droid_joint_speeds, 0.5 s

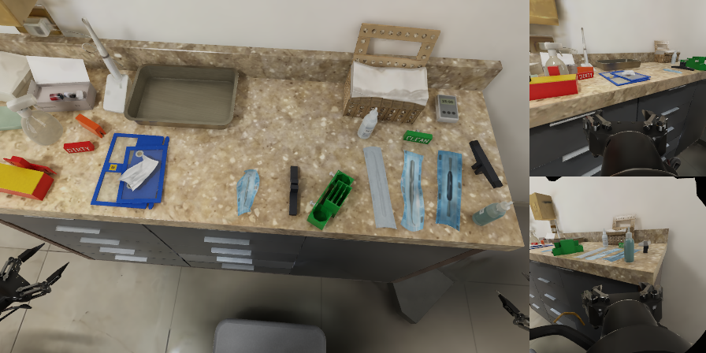R joints -118 39 104 85 53 -12 -76, 327 -567 -1, 81 51 -28, 53 -85 0, 88. L joints 114 -43 -105 -89 -49 17 75, 310 573 -6, 84 -45 -30, -47 -88 0, 88. Camera 176 24 821, 43 3 -90, 8 -100 0

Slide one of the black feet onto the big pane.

[-0.22, -0.52, 0.33, -0.35, 0.07, -0.27, 0.00, 0.00, 0.22, 0.43, -0.30, -0.01, -0.13, 0.29, -0.11, 0.00]
